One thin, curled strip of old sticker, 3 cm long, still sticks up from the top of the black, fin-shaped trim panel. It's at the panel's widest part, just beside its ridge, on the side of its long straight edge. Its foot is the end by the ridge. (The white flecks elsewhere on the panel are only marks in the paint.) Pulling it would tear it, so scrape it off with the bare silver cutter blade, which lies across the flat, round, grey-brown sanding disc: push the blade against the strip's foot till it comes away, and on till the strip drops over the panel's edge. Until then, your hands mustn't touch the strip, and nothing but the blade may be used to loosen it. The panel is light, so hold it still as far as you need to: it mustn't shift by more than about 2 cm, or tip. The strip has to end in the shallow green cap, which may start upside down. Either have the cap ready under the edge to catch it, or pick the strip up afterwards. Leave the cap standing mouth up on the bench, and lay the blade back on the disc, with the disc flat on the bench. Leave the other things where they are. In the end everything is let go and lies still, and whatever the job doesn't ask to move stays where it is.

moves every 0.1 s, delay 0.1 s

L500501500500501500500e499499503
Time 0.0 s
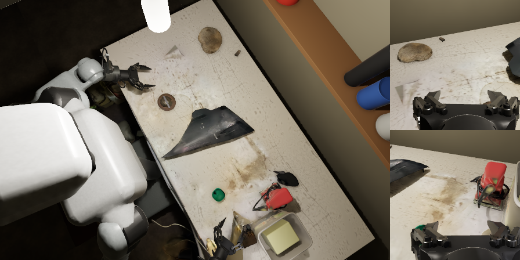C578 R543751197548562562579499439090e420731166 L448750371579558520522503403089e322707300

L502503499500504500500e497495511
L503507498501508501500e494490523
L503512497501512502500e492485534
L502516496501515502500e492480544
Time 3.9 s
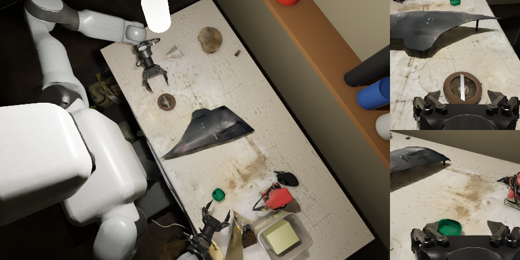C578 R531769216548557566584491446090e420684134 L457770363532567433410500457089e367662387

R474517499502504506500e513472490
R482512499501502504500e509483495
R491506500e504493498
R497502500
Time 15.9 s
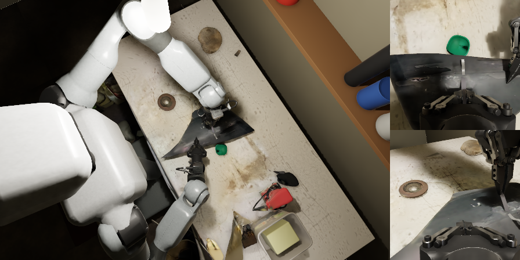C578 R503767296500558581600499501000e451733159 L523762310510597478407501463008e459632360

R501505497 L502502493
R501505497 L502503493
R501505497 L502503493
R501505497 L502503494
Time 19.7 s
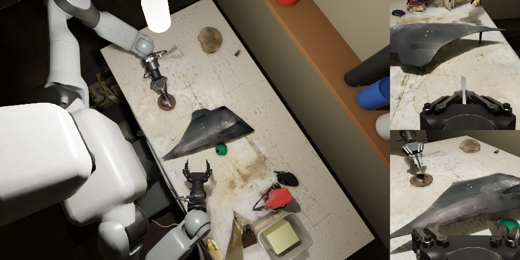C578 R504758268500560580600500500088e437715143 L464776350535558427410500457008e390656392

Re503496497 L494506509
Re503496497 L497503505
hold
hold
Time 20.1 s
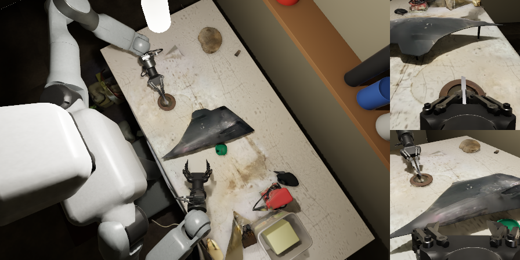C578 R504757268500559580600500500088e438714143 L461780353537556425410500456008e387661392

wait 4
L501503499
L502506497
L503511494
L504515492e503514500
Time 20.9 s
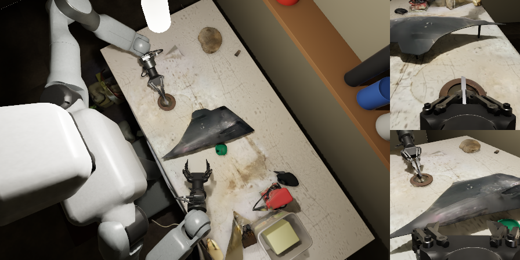C578 R504757268500560580600500501088e438714143 L461781353537555425410500456008e388662392

L502514494e499515500
L501511497
L500507499
L500505499
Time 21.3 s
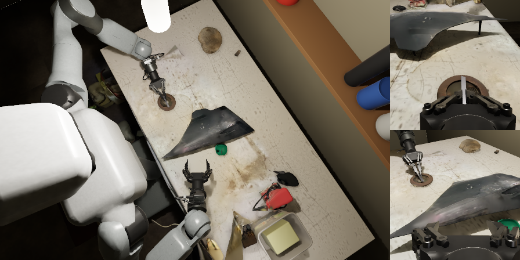C578 R504757268500559580600500501088e438714143 L462786351537556425410500456008e389666392

L501502500501500500519
L501501500501500500519e497503500
L501500499500500500516
L499500497499501500505
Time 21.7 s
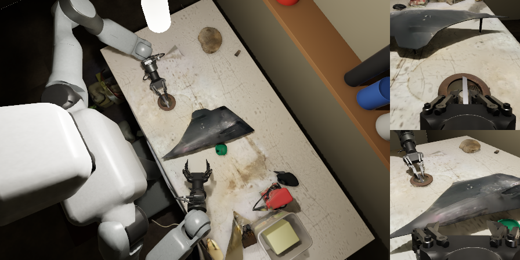C578 R504757268500559580600500501088e438714143 L463786351537556426410500456023e389666392

L499500498
hold
hold
hold
hold
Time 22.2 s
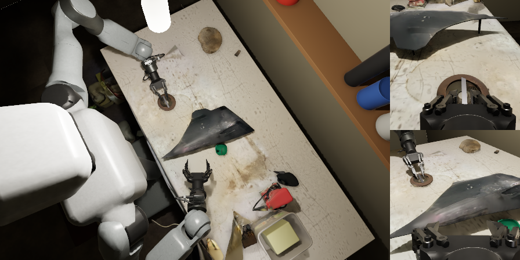C578 R504757268500559580600500501088e438714143 L462786351536556425410500456025e389667392

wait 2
L500496501
L500493501
L500480503500499500506
L498470504500500500506
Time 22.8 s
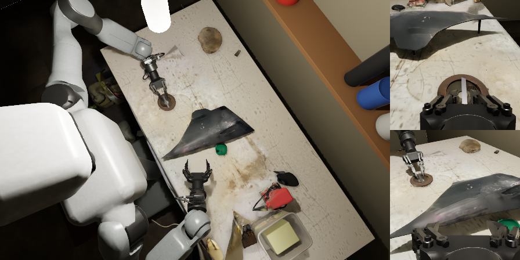C578 R504757268500559580600500501088e438714143 L462784352536556426410500456026e386666392

L496457510500500499533
L494449513500500499530e448494487
L497458511500499498532e457500488
L501469506500500498517
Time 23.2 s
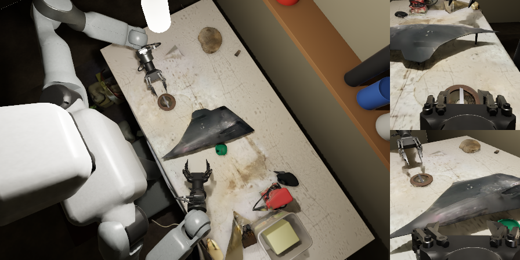C578 R504757268500559580600500501088e438714143 L459769356536557426410499456058e372662389

L501484501499501499509
L502493500
hold
hold
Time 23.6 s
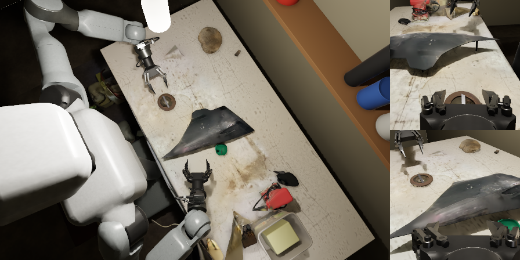C578 R503757268500559580600500501088e438714143 L459763357536556425410500456070e367662387

hold
hold
hold
hold
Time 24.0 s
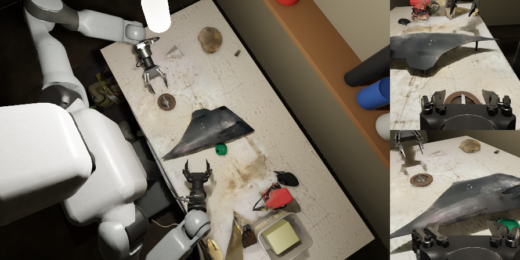C578 R503757268500559580600500501088e438714143 L459763357536556425410500456070e367662387

hold
hold
hold
hold
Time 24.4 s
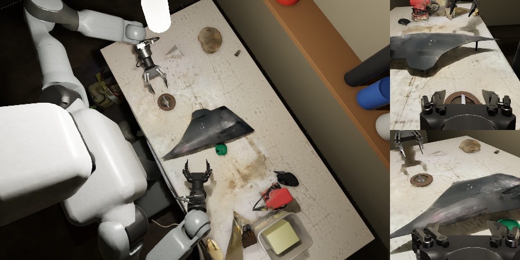C578 R503757268500559580600500501088e438714143 L459763357536556425410500456070e367662387

hold
hold
hold
hold
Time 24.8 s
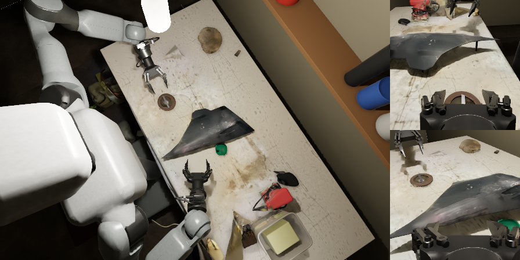C578 R503757268500559580600500501088e438714143 L459763357536556425410500456070e367662387

done
